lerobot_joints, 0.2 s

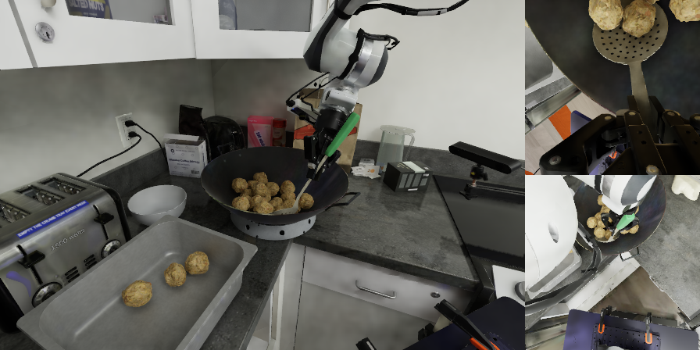R joints 7 19 -21 -113 30 104 141, 509 -12 196, -26 48 -84, 8 -86 -51, 17. Camera 47 362 492, 80 -39 -46, -44 -90 1
{"j1.pos": 6.8, "j2.pos": 19.2, "j3.pos": -20.8, "j4.pos": -112.7, "j5.pos": 30.3, "j6.pos": 103.6, "j7.pos": 140.9, "grip.pos": 19}

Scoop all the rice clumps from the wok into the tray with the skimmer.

{"j1.pos": 7.9, "j2.pos": 15.6, "j3.pos": -20.7, "j4.pos": -117.7, "j5.pos": 31.2, "j6.pos": 110.7, "j7.pos": 138.6, "grip.pos": 0}
